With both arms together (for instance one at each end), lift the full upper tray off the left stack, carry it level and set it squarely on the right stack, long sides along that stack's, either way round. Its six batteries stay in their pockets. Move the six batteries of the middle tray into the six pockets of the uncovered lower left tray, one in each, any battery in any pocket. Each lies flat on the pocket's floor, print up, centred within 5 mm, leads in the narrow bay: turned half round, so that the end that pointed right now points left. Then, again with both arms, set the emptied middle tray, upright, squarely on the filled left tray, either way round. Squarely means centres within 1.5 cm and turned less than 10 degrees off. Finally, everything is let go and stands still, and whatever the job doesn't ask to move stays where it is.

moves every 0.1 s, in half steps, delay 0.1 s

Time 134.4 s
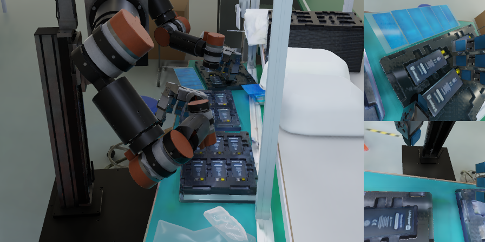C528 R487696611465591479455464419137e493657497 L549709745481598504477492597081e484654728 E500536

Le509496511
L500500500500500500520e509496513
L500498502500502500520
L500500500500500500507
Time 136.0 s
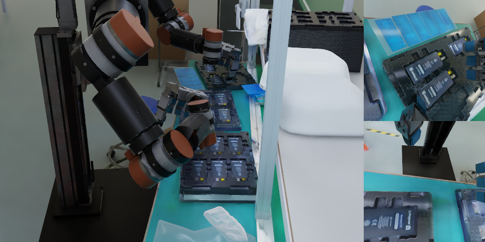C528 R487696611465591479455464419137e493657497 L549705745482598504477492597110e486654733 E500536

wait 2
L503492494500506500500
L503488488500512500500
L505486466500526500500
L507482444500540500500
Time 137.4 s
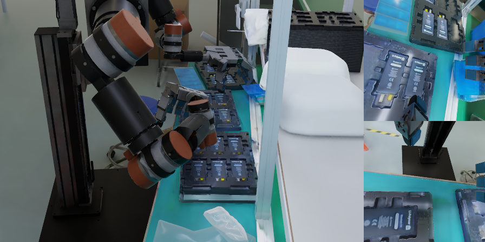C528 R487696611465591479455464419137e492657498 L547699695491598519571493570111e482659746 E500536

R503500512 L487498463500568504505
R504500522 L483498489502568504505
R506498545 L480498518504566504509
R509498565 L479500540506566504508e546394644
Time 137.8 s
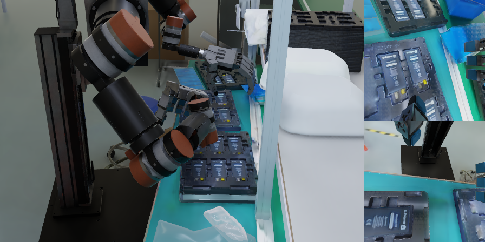C528 R487696615465591479454463419137e494658502 L544698686499598521597496524115e488652768 E500536

R511498585500498496500 L483500561508566505511e532370643
R512498597498498496500 L488502577510568505508
R512498603 L489504587508566505510
R513498605498498496500 L490504596510564503508
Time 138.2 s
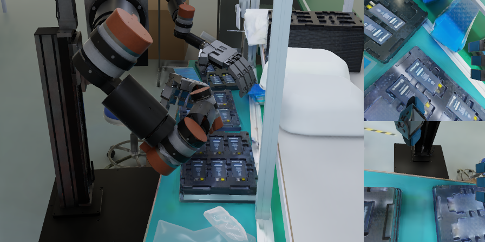C528 R490696633466591478454463419137e503657518 L539699697506597523596500472128e492630796 E500536

R516498604 L488508599512564503509
R518500600498498496500 L484510597510564503507
R517502584 L481512583508554501505
R518506570 L480512569508544501500
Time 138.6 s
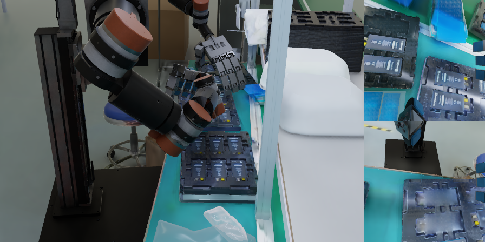C528 R494696655469592476454464419137e506655539 L535700717516596524571506430137e484622809 E500536

R516506546 L484512543506528503500
R512504529 L490510523502516500500
R505504512 L493506509500508500500
L496502502
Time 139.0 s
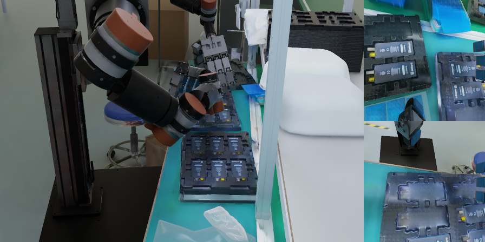C528 R497698663469592476454464419137e503655550 L532702726520595524557508418138e483623809 E500535

hold
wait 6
R504506502 L498506498
R508512505 L496512496
R507514507500502500500 L497516494
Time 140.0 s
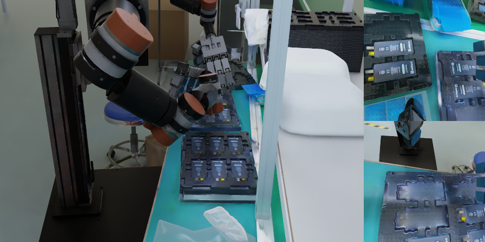C528 R498699664469592476454464419137e502656551 L532703725520595524557508418138e483624809 E500535

R507514507 L497516494
R504516504 L496516496
R502518502 L498518498
R504514500e502498500 L498514500
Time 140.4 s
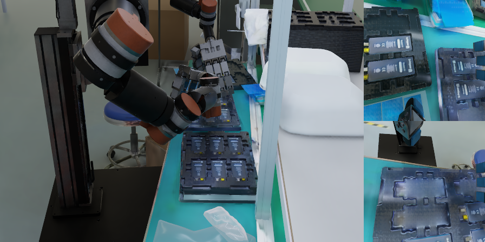C528 R499702665469592476454464419137e500657553 L531707724520595524557508418138e483626808 E500535

R504508500e506496499 L496510500
R506506499 L494506499
R510502499 L492502499
R510500499 L492500499
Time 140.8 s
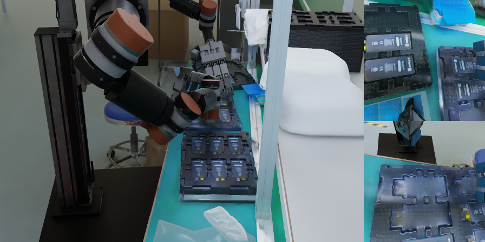C528 R500704665469592477454464419137e500656554 L531708724521595524557508418138e483627807 E500535

R508500501 L492502501
R504500500 L494502501
L496500500
hold
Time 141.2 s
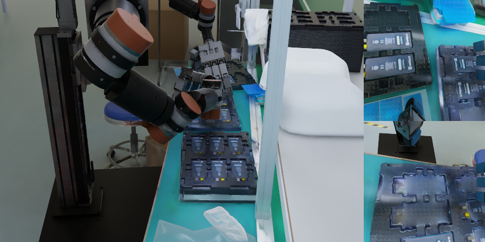C528 R501703665468592477454463419137e500656554 L530709724521595524557508418139e482627808 E500535

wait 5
R504498500 L498498500
R504496500 L496496500
R504494500 L496494500
R502492500 L498492500
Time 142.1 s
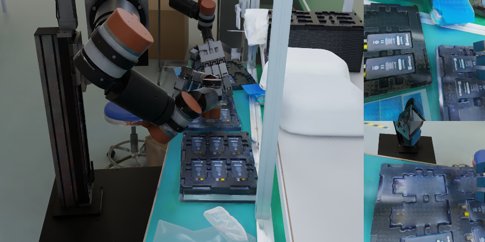C528 R501703665468592477454463419137e501656554 L530708724521595524557508418139e482626808 E500535

R504496498 L498494500
R504500498
hold
hold
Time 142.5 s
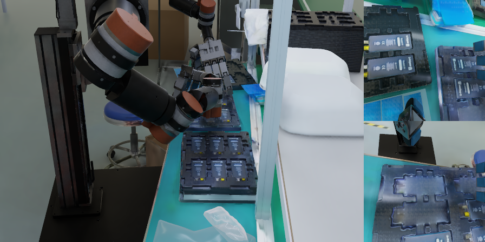C528 R501702665468592476454463419137e501655554 L530707724521595524557508418139e482626809 E500535

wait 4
R502498500 L496498500
R502496500 L496494500
R504490500 L498488500
R504484500 L498484500
R499490494 L493490493
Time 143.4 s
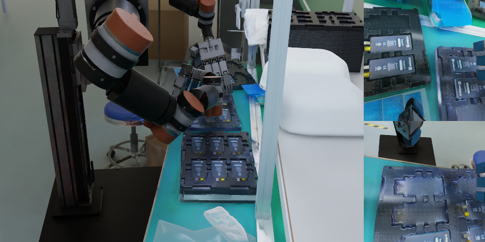C528 R501700665468592477454463419137e503655553 L530705724521595524557508418139e482625809 E500535

R495498488 L489498487
R488502475e517498465 L480500478
R479504466e518498455 L473500468
R474506458 L467500461
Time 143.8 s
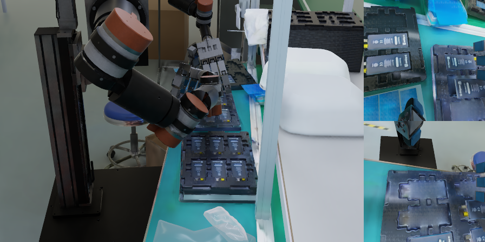C528 R498699661468592477454464419137e505654548 L527704721521595524557508418139e483624809 E500535

R472502455 L464500457
R470502453 L464500455
R470504453 L464500455
R474504458 L465500459
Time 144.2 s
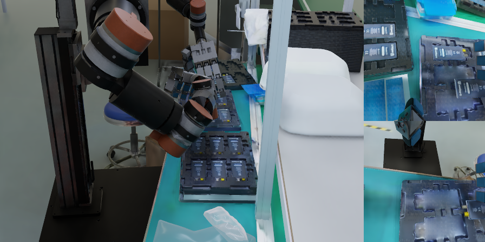C528 R491699652468592477454464419137e508655537 L520704712520595524557508418139e484624808 E500535

R477502462 L469500463
R484502473 L478500474
R491502483 L483500482
R497506492 L491504491
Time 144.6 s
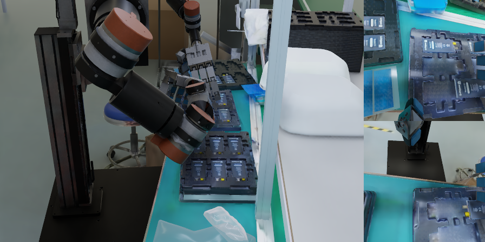C528 R486699645468592477454463419138e508654530 L515704705521595524557508418139e487623806 E500535

R502510498 L496510498
R504510500 L498510500
R502508500 L496508498
R494502499 L504502498
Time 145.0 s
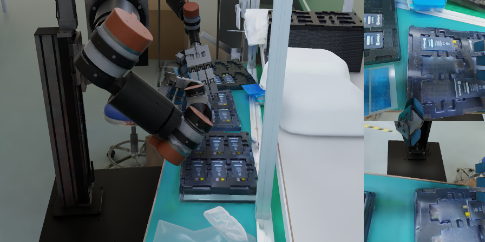C528 R486701645468592476454463419138e507655529 L515706704521595524557508418139e487624805 E500535

R486500501 L512500499
R491492493 L510496501
R495486486 L506490501
R501484460 L504484500
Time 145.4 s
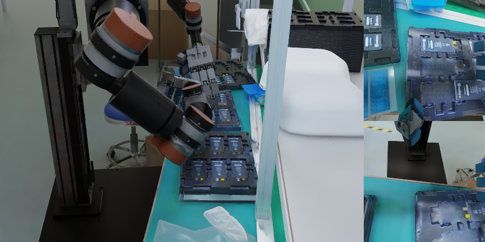C528 R484700644468592477454464419138e508654527 L516706704520595524557508418139e488624804 E500535

R503482438502500500500 L506480503
R508486412502502502500 L506480503500504500500
R509490394502502504500 L504482498498508500500
R511496401502502504500 L504492480494518501494
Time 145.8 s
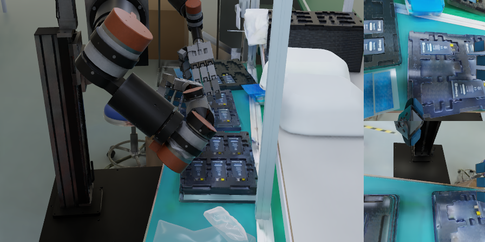C528 R485696629468592478454464419138e507653513 L517702704520595523555508417139e489623804 E500536

R510498413502504504500e429518417 L501502464492526503494
R508498436502502504500e445514443 L499508438485538507489
R506500460 L499514420481550508492
R502500482 L497514421481546508491
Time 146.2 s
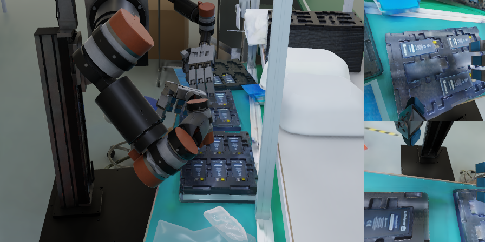C528 R486696613466592479454464419138e496655498 L517703695522597510531502405124e493630793 E500535

R500500496 L496512427483540507494
L498508448490528505495
L499504464494518503500
L499502484496508502500
